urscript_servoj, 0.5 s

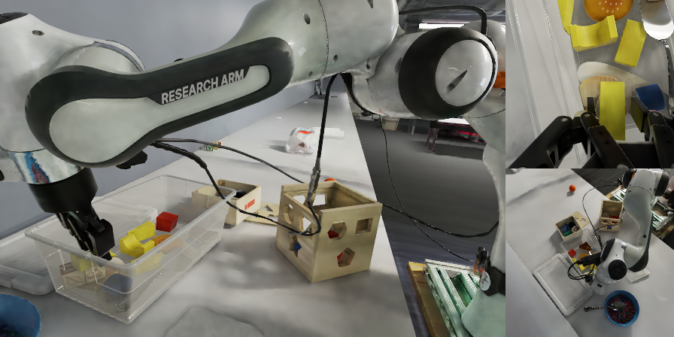R joints 22 53 5 -53 -22 99 -39, 713 234 63, 0 -33 -95, -94 33 -11, 45. Camera 365 607 357, 23 -93 -29, -96 -26 8
servoj([0.3767, 0.9296, 0.0803, -0.9327, -0.3821, 1.7203, -0.6803])
rq_move(123)

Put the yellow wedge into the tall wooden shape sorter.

servoj([0.3742, 0.9191, 0.0801, -0.9424, -0.3782, 1.7191, -0.6731])
rq_move(255)
